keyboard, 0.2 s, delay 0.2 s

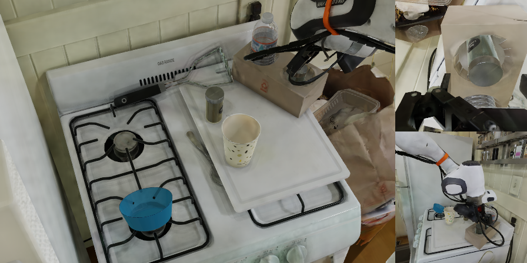R 253 940 944, -24 94 22, -67 0 -74, 84. Camera 1116, 0 79 62, 100 0 0

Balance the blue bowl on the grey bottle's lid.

> a18 r12 s20 k2 e1 z3
